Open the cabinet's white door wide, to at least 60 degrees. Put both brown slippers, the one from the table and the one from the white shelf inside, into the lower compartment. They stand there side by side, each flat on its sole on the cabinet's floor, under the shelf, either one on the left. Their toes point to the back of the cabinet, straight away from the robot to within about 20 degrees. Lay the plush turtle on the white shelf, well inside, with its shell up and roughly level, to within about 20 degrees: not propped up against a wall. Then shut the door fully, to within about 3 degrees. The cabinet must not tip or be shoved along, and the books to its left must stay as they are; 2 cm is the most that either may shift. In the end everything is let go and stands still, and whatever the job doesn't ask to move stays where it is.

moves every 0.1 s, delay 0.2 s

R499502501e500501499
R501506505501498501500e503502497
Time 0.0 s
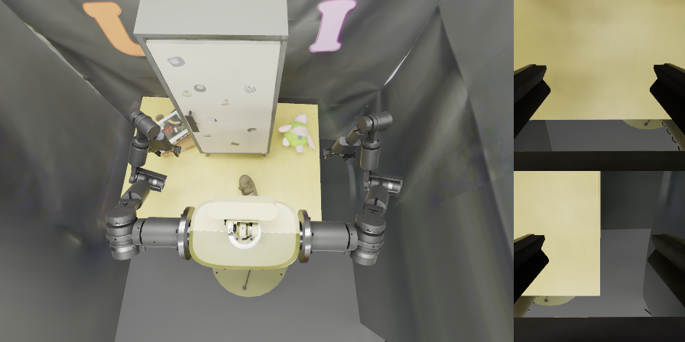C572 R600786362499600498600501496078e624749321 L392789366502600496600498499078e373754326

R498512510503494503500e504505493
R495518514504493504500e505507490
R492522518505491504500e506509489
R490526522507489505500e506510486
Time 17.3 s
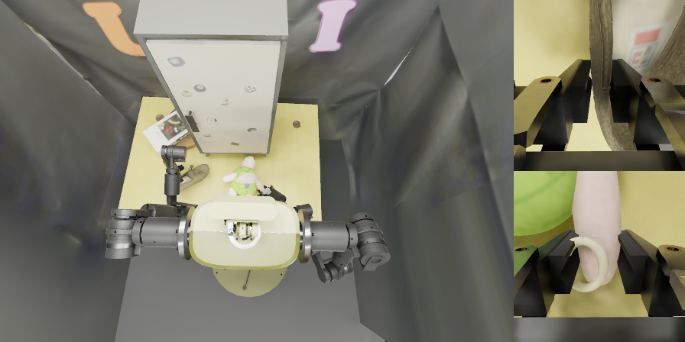C572 R510845337462577551581500559029e576774230 L390837347489599490565500424014e409778292

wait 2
R500506500
R500512500
R501509501
R501509501
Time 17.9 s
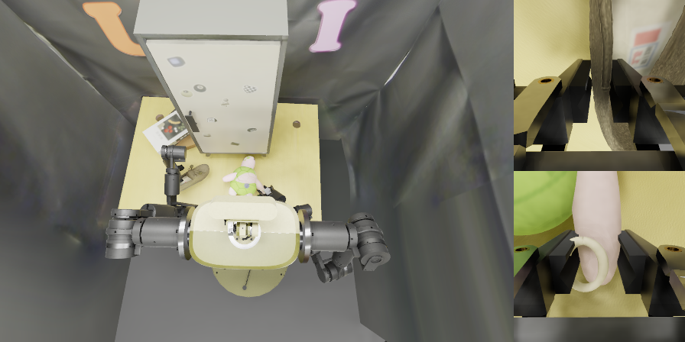C572 R510846337462577551581500559029e576774230 L390837347489599490565500424014e409778292

R500512500
R499509500
R500503501500500500525
R500500500500500500525
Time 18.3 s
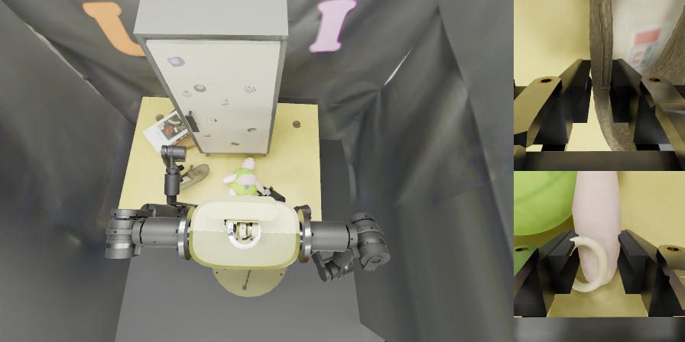C572 R510851337462577552581500559029e577775231 L390837347489599490565500424014e409778292

R502495498500500500524
R504490495500500500508
R505490495
R504491494
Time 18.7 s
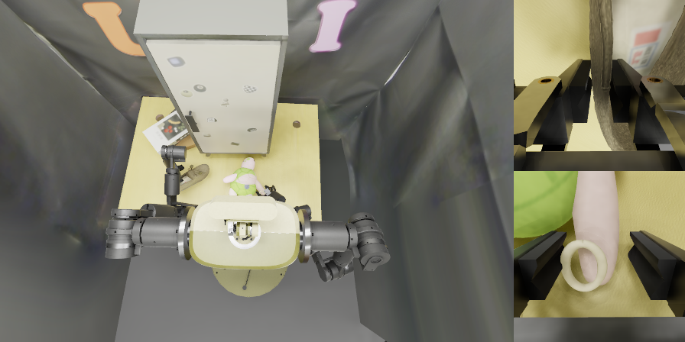C572 R510849337462576552581500559052e578774230 L390837347489599490565500424014e409778292

R504489494
R504490494
R504490494
R505490494
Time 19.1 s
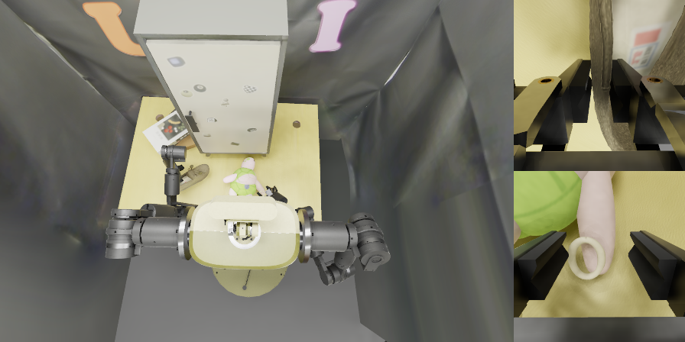C572 R512845334462576552581501559052e579773227 L390837347489599490565500424014e409778292

R504492495
R502496497
R501498498e527509515
Re525509515
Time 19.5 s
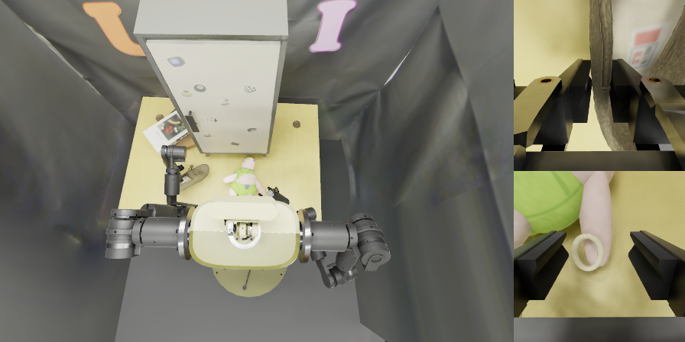C572 R513841332462576552581501559052e582773226 L390837347489599490565500424014e409778292

R504500502501498498500e503501501
Re491497493
Re492497494
Re496498496
